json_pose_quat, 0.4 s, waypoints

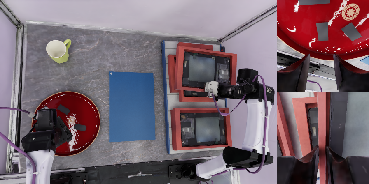R 419 -349 168, 17 47 -87, 99 -5 16, 13. L 207 313 84, 1 3 -100, 57 -82 -1, 44. Camera 307 171 900, 13 -23 -96, -1 -97 23
{"right": {"position": [0.419, -0.349, 0.168], "rotation": [0.112, -0.688, -0.678, -0.233], "gripper": 0.013}, "left": {"position": [0.207, 0.313, 0.084], "rotation": [0.010, -0.955, -0.296, -0.011], "gripper": 0.044}}

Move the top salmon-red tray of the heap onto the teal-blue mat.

{"right": {"position": [0.411, -0.289, 0.228], "rotation": [0.066, -0.715, -0.628, -0.299], "gripper": 0.000}}
